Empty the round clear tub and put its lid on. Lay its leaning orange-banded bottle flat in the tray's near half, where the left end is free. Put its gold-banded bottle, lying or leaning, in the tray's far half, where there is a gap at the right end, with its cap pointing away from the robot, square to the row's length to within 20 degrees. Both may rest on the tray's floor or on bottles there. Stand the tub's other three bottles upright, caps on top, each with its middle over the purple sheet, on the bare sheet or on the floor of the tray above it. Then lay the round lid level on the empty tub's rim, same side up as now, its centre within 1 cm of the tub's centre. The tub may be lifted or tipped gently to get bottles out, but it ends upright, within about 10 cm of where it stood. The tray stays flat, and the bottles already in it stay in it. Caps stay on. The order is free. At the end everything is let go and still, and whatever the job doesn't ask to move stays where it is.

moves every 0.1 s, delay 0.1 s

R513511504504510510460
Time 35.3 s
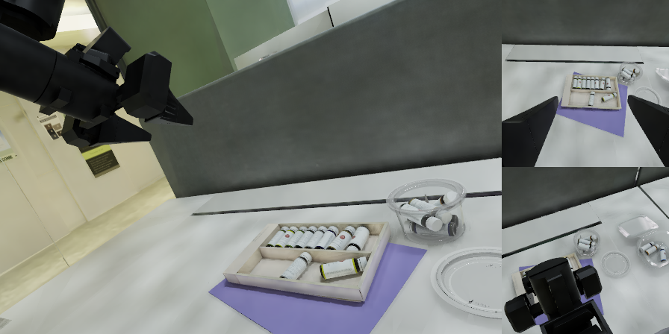C514 R469506357541564565585498447086

R526520507509520520460
R538531510514530529460
R543536512516535533475
R546540513517537535500
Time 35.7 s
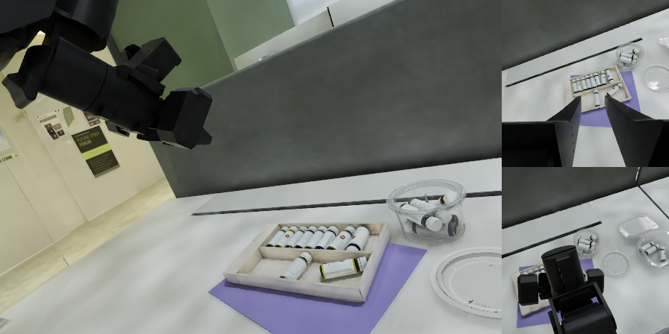C514 R483517360542569559553533422026

R546538513517537535500
R547537513517537534500
R548537512517538534500
R548538513517538534500
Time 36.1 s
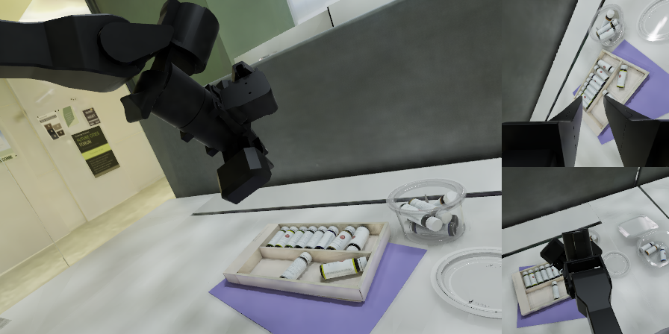C514 R501533365538576553486561422025

R547538514517538534500
R547538513516538533500
R547537514516539533500
R548537514515539533500
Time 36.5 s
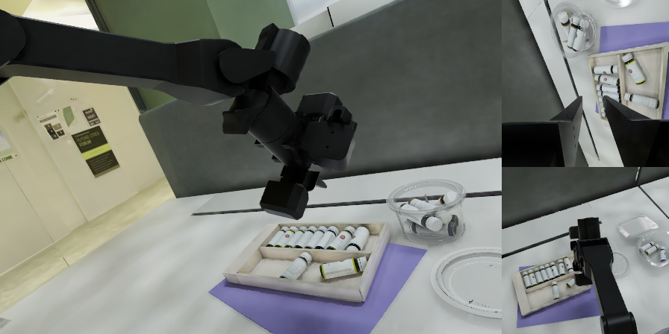C514 R520549370531581550425553461025

R548537513515539533500
R540531511512533528500
R532525509509527522500
R517512505504514511500
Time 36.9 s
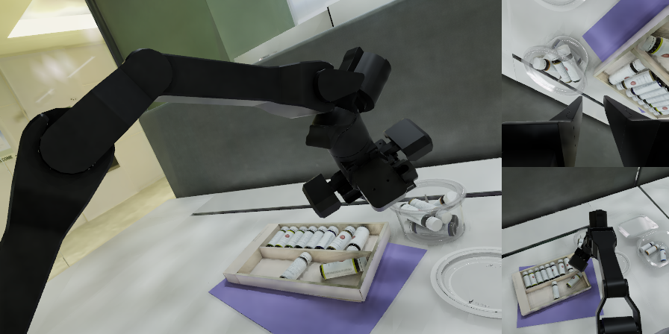C514 R537564374523584549403521510025

R506504502502505504500
hold
R500498501
hold
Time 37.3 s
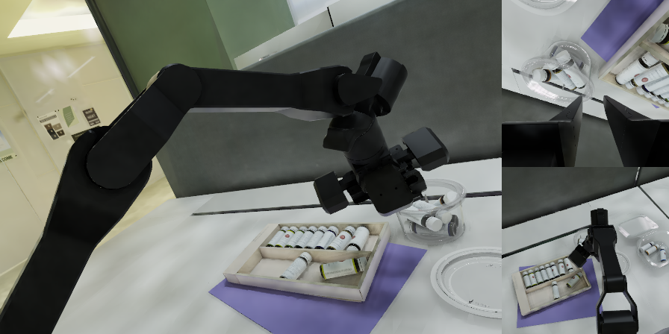C514 R538565374522584549403517515025

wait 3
R503506505
R507515510501500500500
R507520514
R507520514501500500500
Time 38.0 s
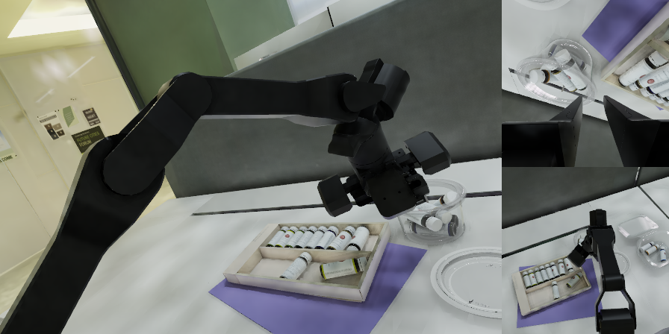C514 R540571378522584550403517515025

R506515511
R505511507
R501506504500500500474
R501502501501500500474
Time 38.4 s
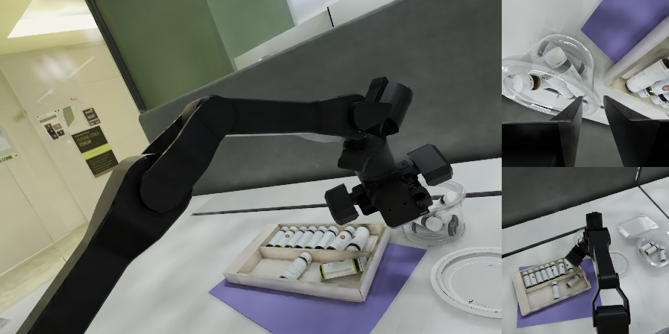C514 R542575381522583551403517515008

R500501500500500500488
R500501500500500501495
hold
hold
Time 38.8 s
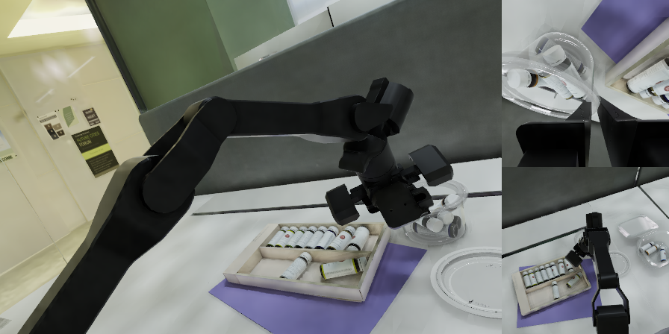C514 R542574381522583551403517515004

hold
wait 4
R498498498
R496496496
R491497488
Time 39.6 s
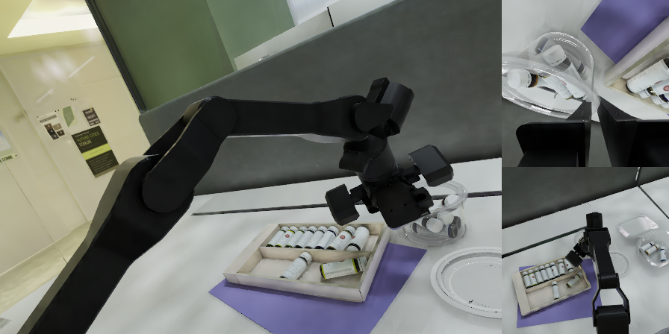C514 R540574379522583551402516515004

R488497483
R483499476
R479500471
R476500468
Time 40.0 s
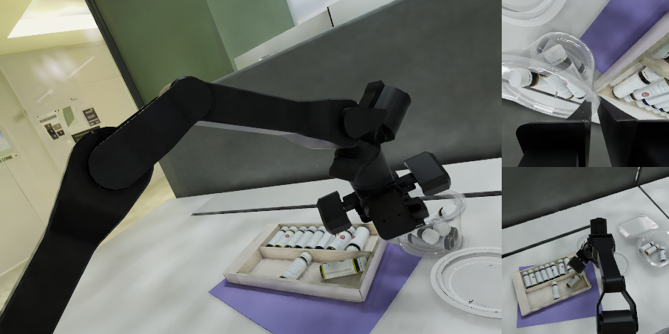C514 R533574370521583551402516516004

R475501467
R475500467
R476501467
R477500470
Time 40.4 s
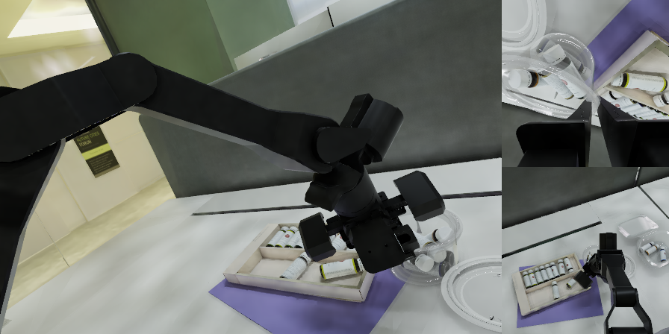C514 R523574356522583551402516516004

R480500472
R484501479
R489502485
R493503491
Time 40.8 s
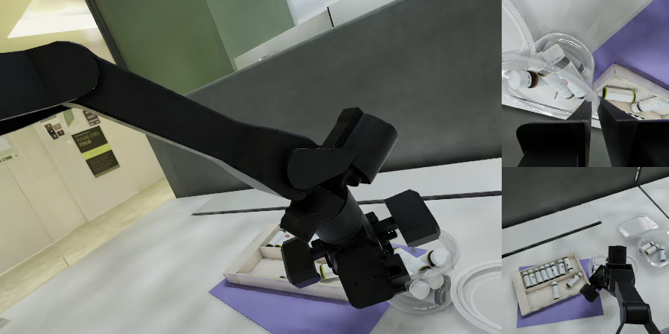C514 R518574349522583551403516516004

R496503495
R498503497499500500523
R499502499499500500523
R500502499499500500520
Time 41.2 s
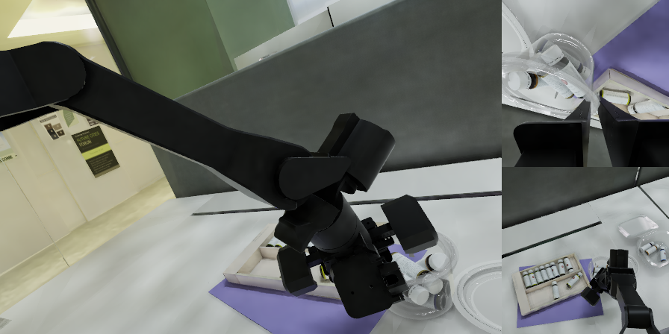C514 R517575348522583551403516515028

hold
hold
hold
hold
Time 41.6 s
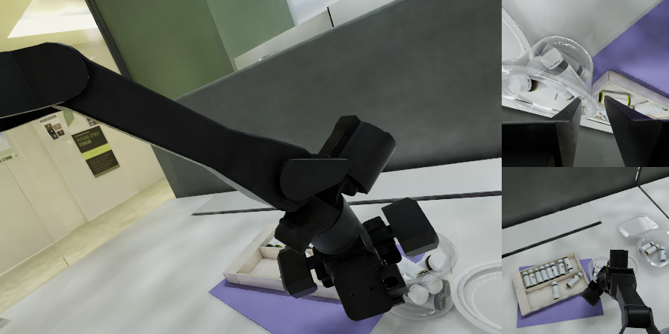C514 R517574348522583551403516515028

R498489496
R497479492
R498474489496496495500
R502474489493492490500
R512483490484483481500
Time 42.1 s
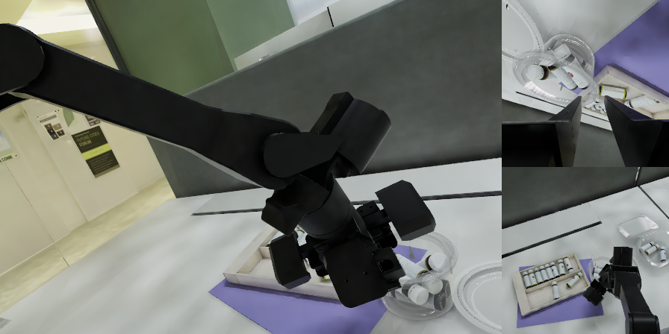C514 R517566344525584548403523509028

R520492490476476473500
R525497491469471470500
R525500491466470471500
R522501492469474477500
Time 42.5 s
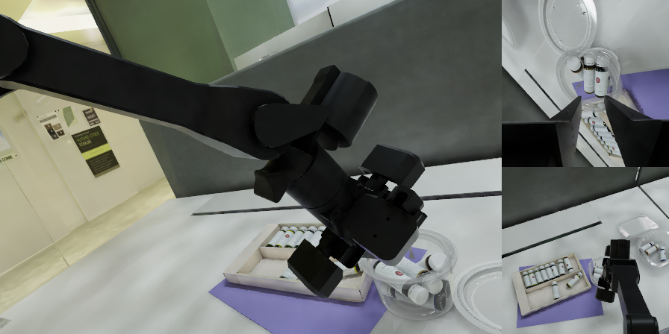C514 R525563341542586529424551459028

R519501494474479482500
R511500497486489491500
R503499500495497497500
hold
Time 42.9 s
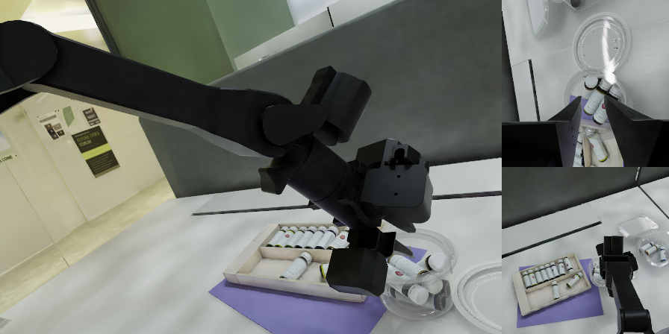C514 R530564339550584518442549434028

hold
hold
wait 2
R506507500500503497500
R512516500500506494500
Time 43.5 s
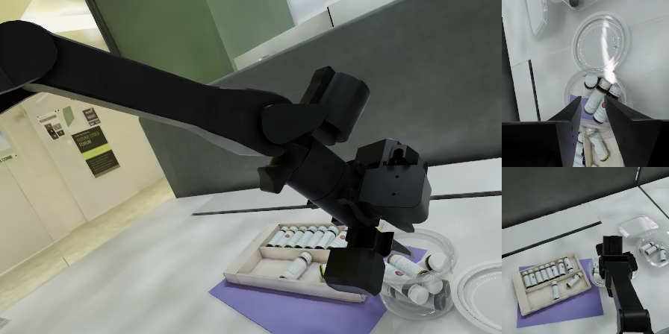C514 R531565340553583517442550436028

R515522501499507494500
R516523503499506495500
R514519503500504497500
R512515503
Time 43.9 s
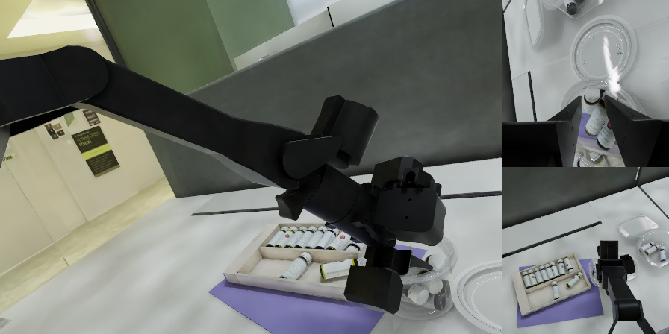C514 R537573340559580512441553439028

R508510502
R505507501
R502504501
R500502501
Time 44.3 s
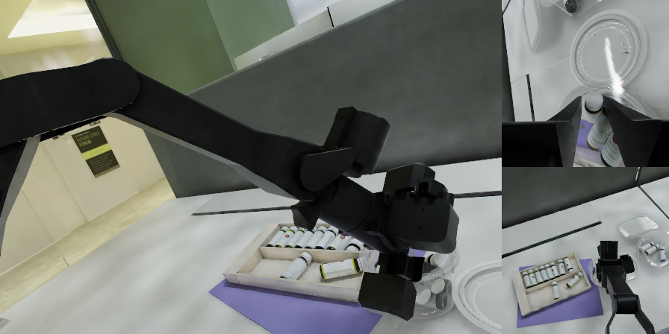C514 R539575341560579513441554440028

R499503500500500500494
R499503499499500501494
R499502500499500501488
R499501500500500500488
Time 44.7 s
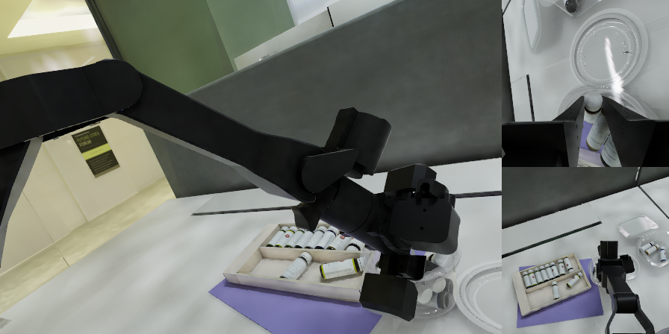C514 R539576341559580512441553440021

R500501500500500500488
R500502500500500501490
R500501500500500500490
R499501499500500500494
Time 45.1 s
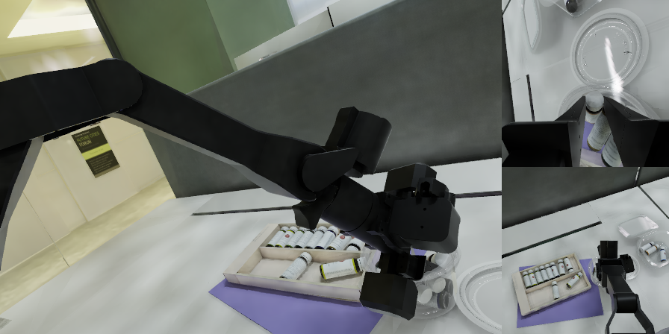C514 R539576341560579513441554440018

R499501499500500500494
R500501500500500500494
R500501499500500500504
R499492499
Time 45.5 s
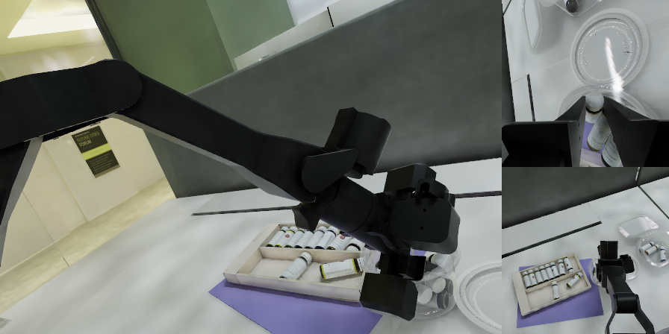C514 R539576341560579513441554440018

R499483500
R499467501
R499454502500500500500
R490454508501497504500
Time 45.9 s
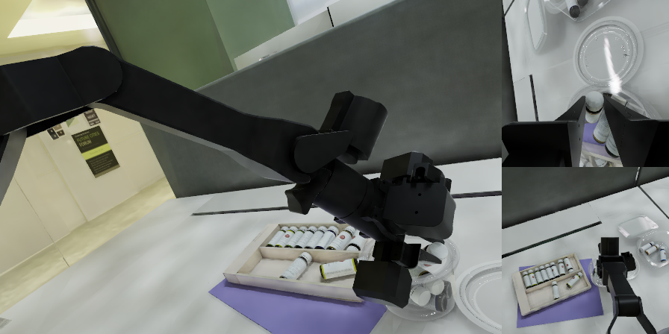C514 R538564341558581512440552439018

R481461515502495507500
R464477530504491514500
R452489541505488520500
R446503545504487524500
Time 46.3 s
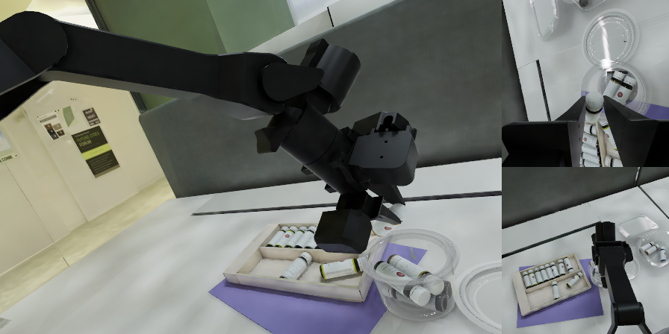C514 R526557350540589520437543435018

R446511545503488525500
R446518544502489525500
R445520545502490525500
R446522544501491524500
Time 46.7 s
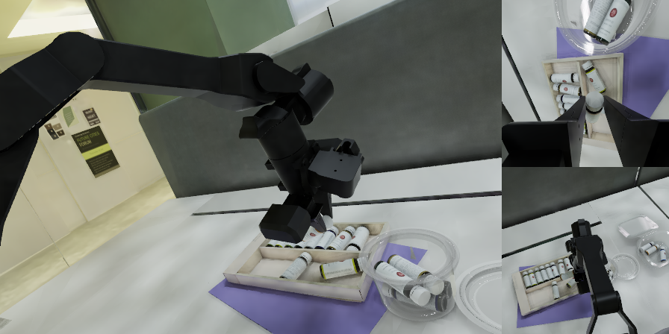C514 R504564368503597525436521426018

R447524543500492524500
R456521537499493520500
R465516530498495517500
R483507517499498509500
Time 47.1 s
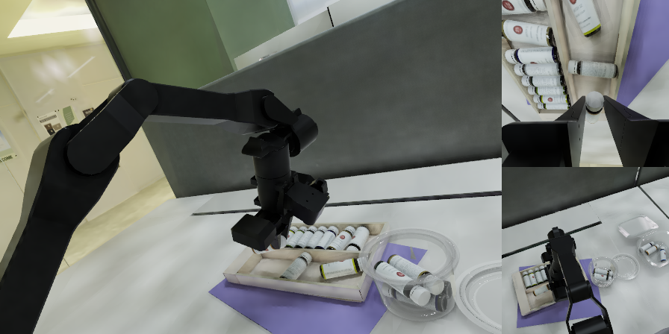C514 R485573382473594521440501420018

R494500507
R501497502
R501497501
R501497501
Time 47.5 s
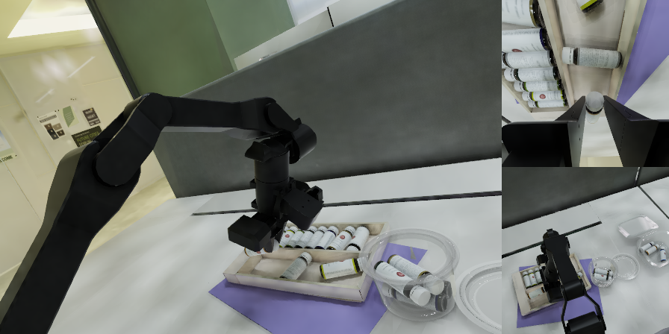C514 R484574383470593520440498420018

R501497501
R500498502
hold
hold
